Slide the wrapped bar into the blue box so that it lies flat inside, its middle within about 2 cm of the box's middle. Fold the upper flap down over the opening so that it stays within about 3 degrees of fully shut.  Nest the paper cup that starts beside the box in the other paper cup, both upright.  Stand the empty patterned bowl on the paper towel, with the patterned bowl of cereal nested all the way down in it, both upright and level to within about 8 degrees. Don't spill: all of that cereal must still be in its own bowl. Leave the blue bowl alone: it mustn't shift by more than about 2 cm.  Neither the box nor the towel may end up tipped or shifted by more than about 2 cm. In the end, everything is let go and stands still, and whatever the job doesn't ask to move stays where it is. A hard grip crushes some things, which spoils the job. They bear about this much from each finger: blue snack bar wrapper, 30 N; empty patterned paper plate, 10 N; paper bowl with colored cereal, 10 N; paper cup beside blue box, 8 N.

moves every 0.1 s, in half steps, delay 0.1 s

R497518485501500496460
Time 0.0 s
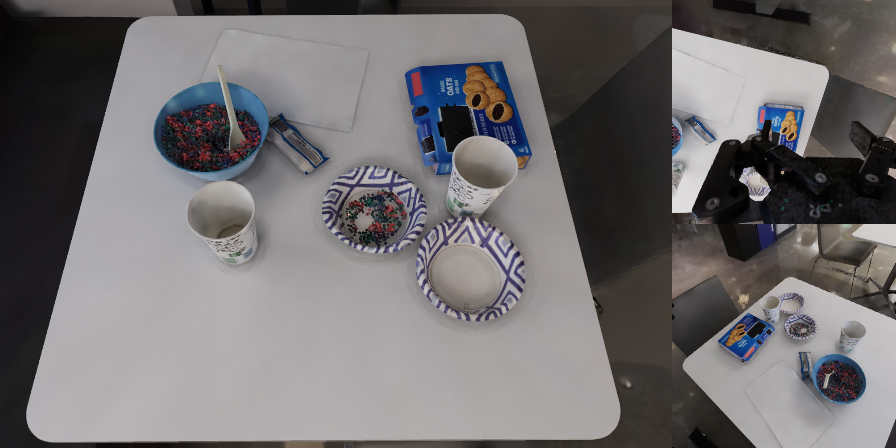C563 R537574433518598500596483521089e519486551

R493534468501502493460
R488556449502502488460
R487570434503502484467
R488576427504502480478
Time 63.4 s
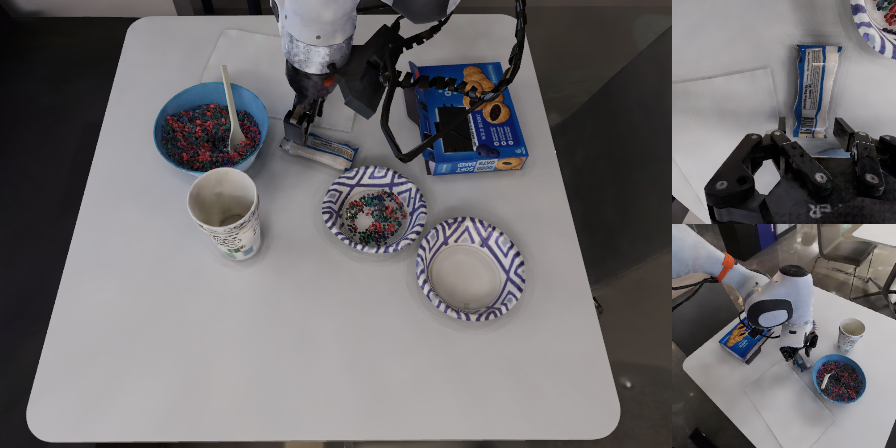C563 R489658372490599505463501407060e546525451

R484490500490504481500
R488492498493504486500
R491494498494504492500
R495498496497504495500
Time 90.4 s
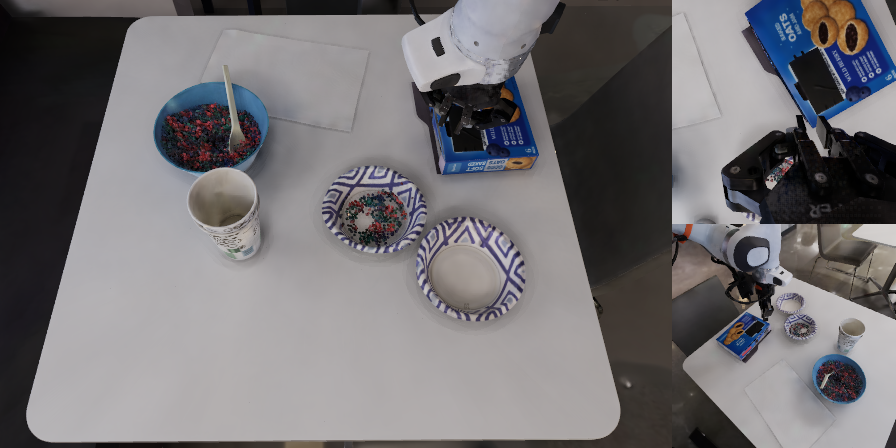C563 R543643362500598521588510454022e542520453

R521504465489446522500
R522502464489446522500
R521502465489446522500
R522500464489446522500
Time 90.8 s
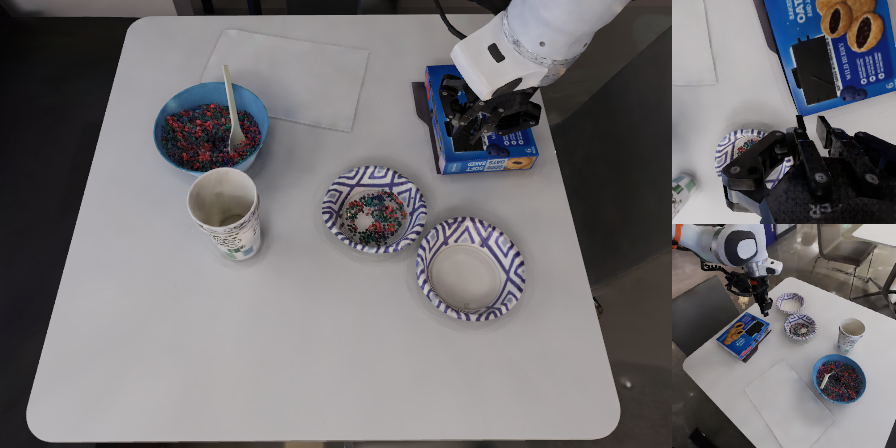C563 R547643357485598514595518476022e548522454

R521500465491446524500
R521500465491446524500
R524500465491446524500
R524500465491446524500
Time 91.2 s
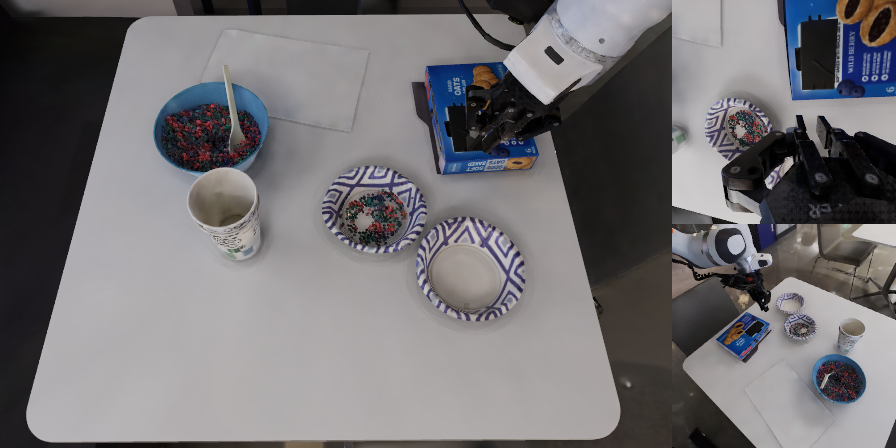C563 R551643352471596503596529498022e553523455

R522502464491446524500
R522502464492446525500
R522506461492446525500
R525508458492446525500
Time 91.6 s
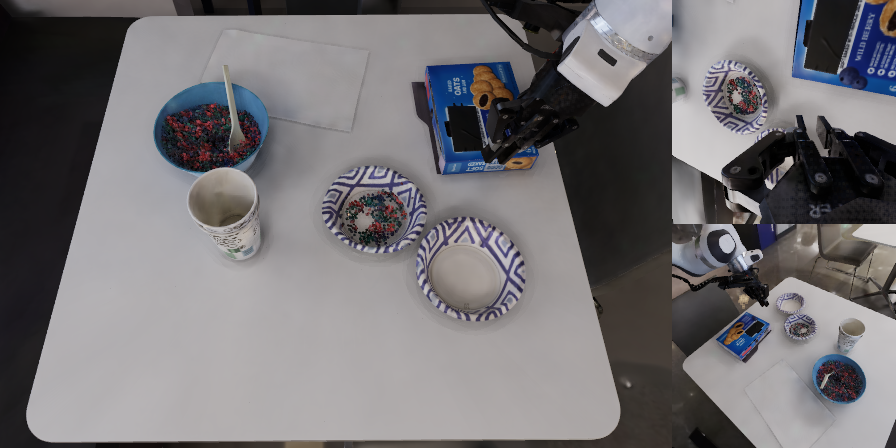C563 R556643347461592490590540518022e558525456

R525516451492446525500
R526520444492446525500
R524526440494452523500
R523526441495458519500
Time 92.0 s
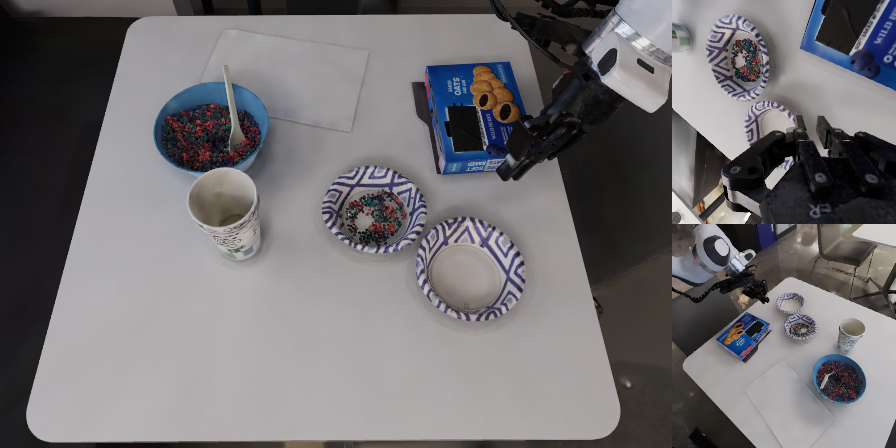C563 R560645340456586475578551536022e563529456

R518524447496466517500
R514520452497472513500
R510512464498478512500
R509508468499482510500
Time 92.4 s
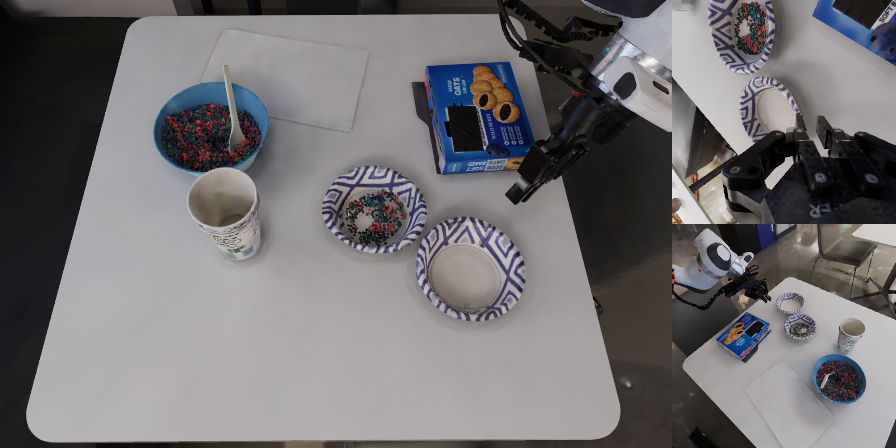C563 R563649334454583467569556545022e565536454

R507506472499484510500
R506506474498484509500
R505508475498484509500
R506508477499484507500
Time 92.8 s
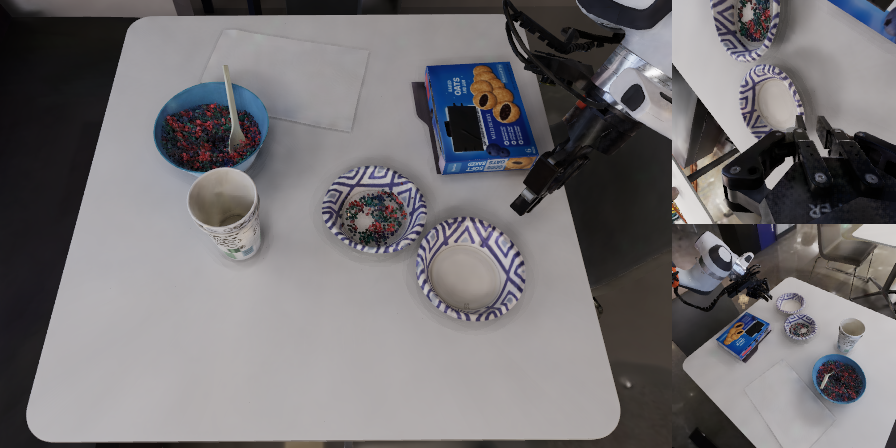C563 R564651331454581464565559548022e565539453

R505508478501484508500
R504504483499486507500
R502502486501488506500
R501500490501490506500
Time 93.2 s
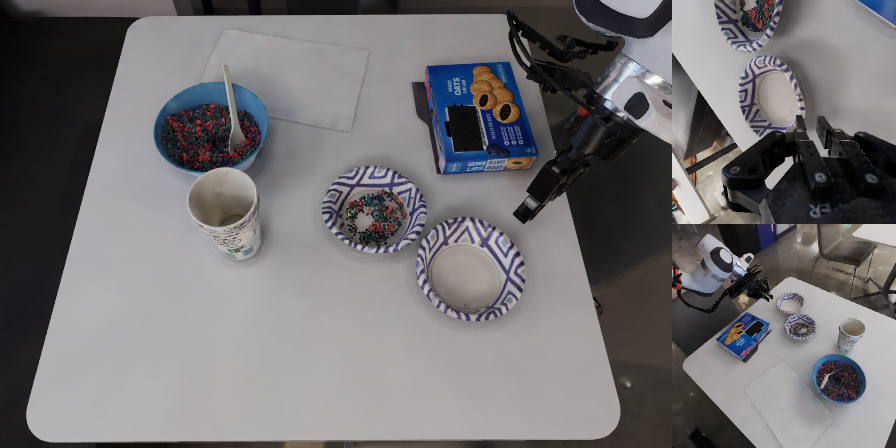C563 R565652329454580461562560550022e566542453

R499498494502492504500
R499496494502492504500
R498496496502492504500
R498498496500494503500
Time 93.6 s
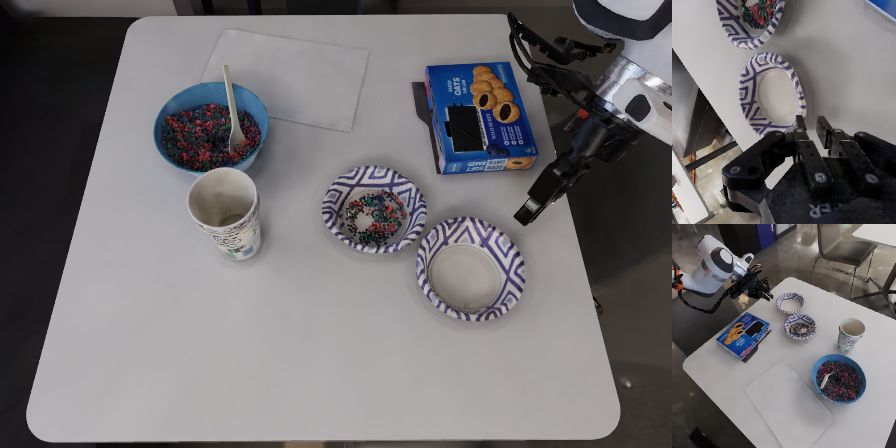C563 R565652328454579460561561551022e566542453

hold
hold
R502502504
R502500504
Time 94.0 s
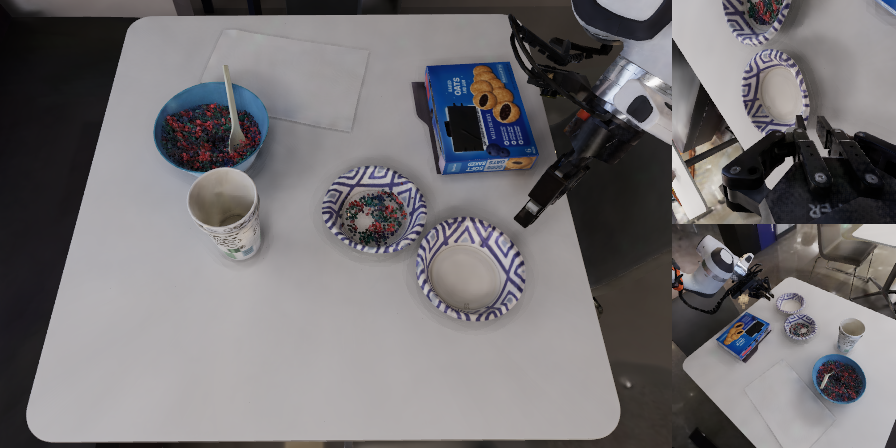C563 R565652327454579459559562552022e566543453

R499500504
R499500504
R499500504
R499500504
R499502504
R499504504
R499508504500502500500
R491518498496502505500
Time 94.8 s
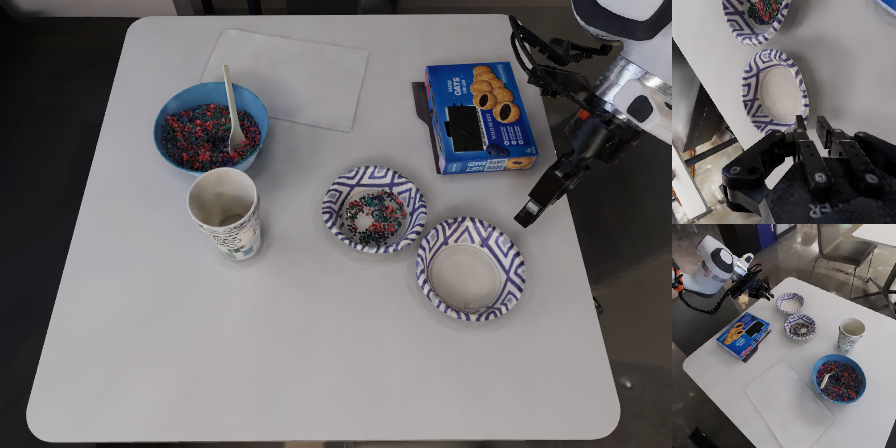C563 R565652327454579459559562552022e567543453

R486530491494502508500
R479542482490502512500
R476546475487502513500
R486536473487502510500
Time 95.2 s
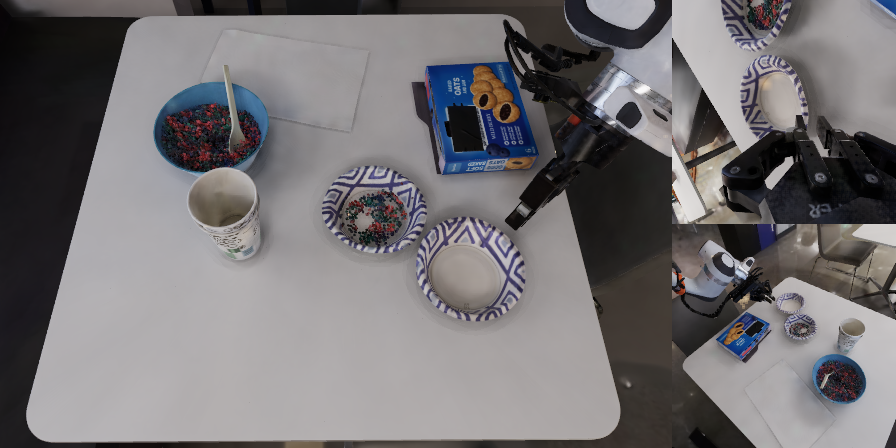C563 R562656328451577459557564551022e567546453

R487530468487500510500
R490524468487500510500
R489518467487500510500
R495514472488500508500
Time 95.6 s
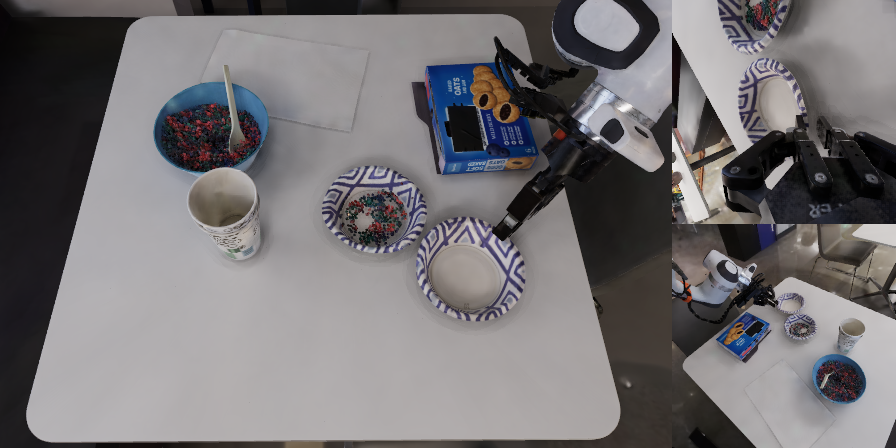C563 R559661326448574457555568549022e568552452

R496512473491498508500
R496510473491498508500
R495508475491500508500
R494510476491500505500
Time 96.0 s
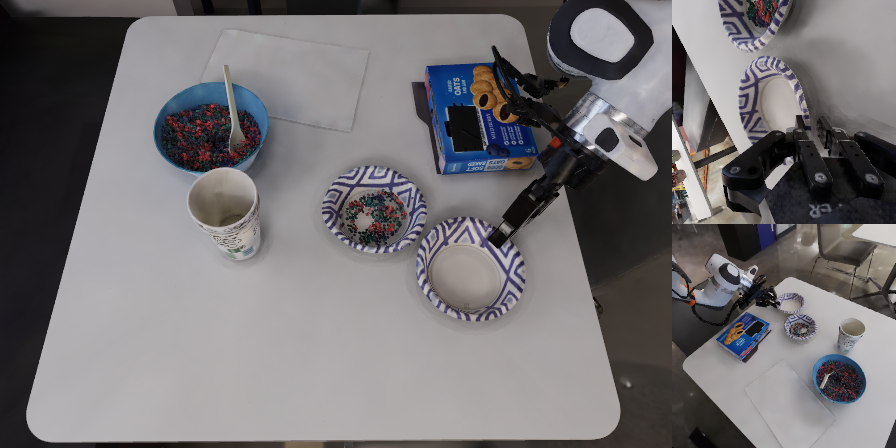C563 R558663324447572455553570548022e568556452

R494510479493500505500
R494508482495500503500
R494506482495500503500
R494504482495500503495
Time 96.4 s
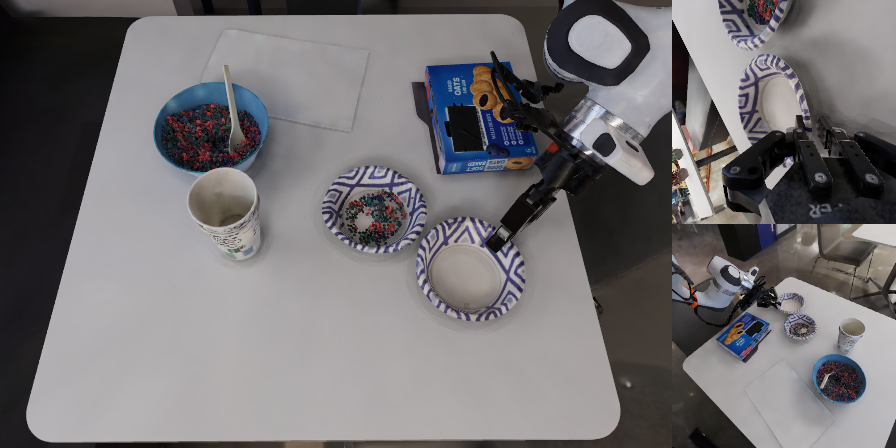C563 R558664323446571454552571547022e568558451

R494504482495500503495
R494504485
R496504486
R497504487496502502494
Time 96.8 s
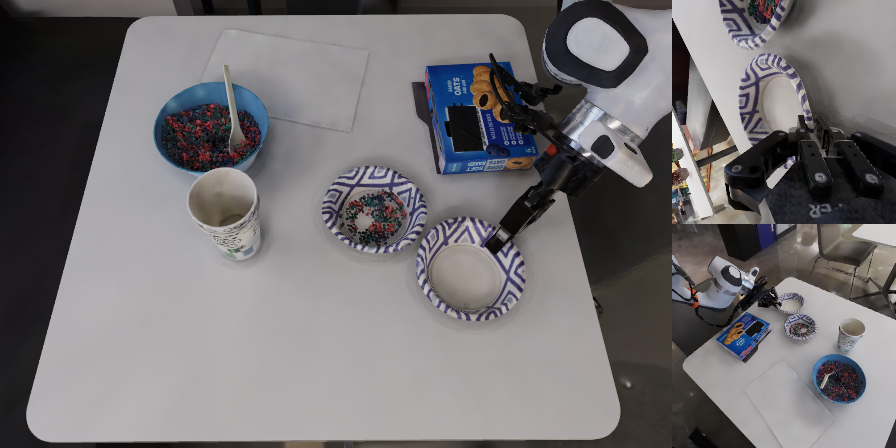C563 R557664322446570454552571547017e568559451

R497504487496502502494
R497504487496502502495
R498504490
R498504496
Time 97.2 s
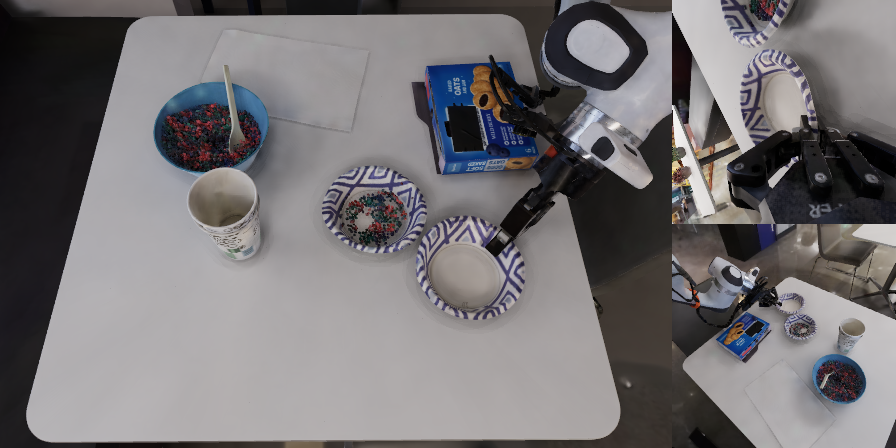C563 R557664321446569453552572546011e567560451

hold
hold
hold
hold
